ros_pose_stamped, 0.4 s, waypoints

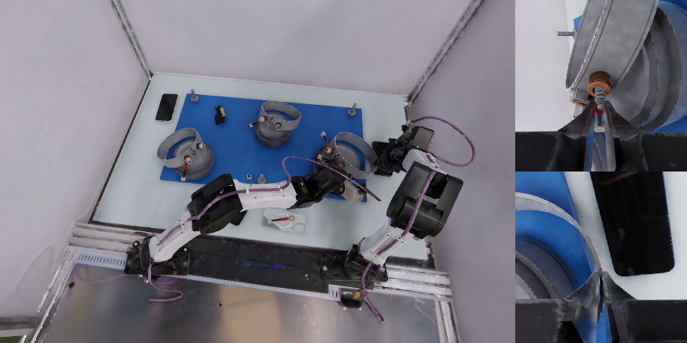R 362 -429 57, 59 3 -81, -35 -89 -29, 5. L 321 -255 111, 67 -62 -41, -47 7 -88, 9. Camera -149 -25 937, 47 3 -88, 3 -100 -1
right_pose: {position: {x: 0.3625, y: -0.4289, z: 0.0567}, orientation: {x: -0.926, y: 0.220, z: -0.296, w: 0.088}}
right_gripper: {position: 0.0049}
left_pose: {position: {x: 0.3211, y: -0.2552, z: 0.1109}, orientation: {x: -0.437, y: 0.717, z: -0.523, w: 0.146}}
left_gripper: {position: 0.0092}

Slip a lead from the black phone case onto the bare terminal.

right_pose: {position: {x: 0.3618, y: -0.4276, z: 0.0565}, orientation: {x: -0.926, y: 0.218, z: -0.294, w: 0.091}}
right_gripper: {position: 0.0000}
left_pose: {position: {x: 0.3149, y: -0.2523, z: 0.1138}, orientation: {x: -0.440, y: 0.715, z: -0.523, w: 0.147}}
left_gripper: {position: 0.0284}
